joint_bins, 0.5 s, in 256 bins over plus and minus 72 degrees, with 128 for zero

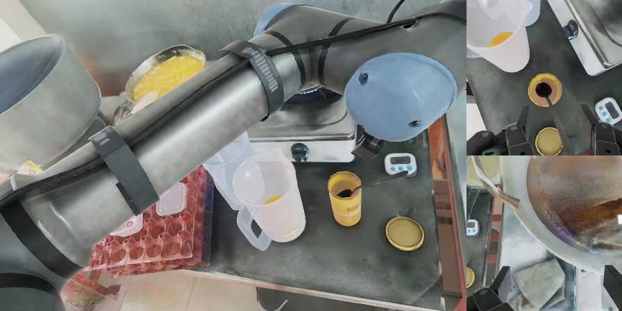R joints -71 -54 -112 -76 81 14, 377 -362 418, 47 0 -88, 2 -100 2, 88. L joints -125 -92 -95 -88 115 -103, 385 13 299, 18 40 -90, 91 -41 0, 50. Camera -2 0 778, 55 39 -74, 23 -92 -31

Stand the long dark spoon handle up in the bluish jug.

128 128 128 128 128 128 255 123 112 137 125 122 100 145
